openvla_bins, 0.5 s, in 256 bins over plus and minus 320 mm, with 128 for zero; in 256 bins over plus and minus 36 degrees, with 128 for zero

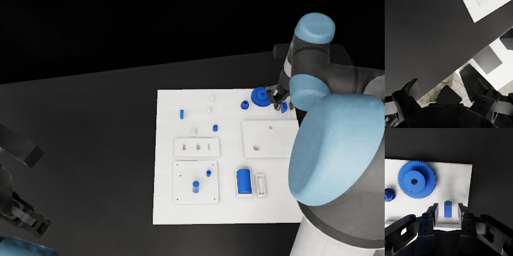R 250 -64 1015, 0 48 88, 100 -6 3, 32. L -270 135 591, 2 47 88, 86 44 -25, 85. Camera 900, 0 -48 -88

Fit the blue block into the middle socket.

128 128 127 128 128 128 0 128 128 128 128 128 128 255
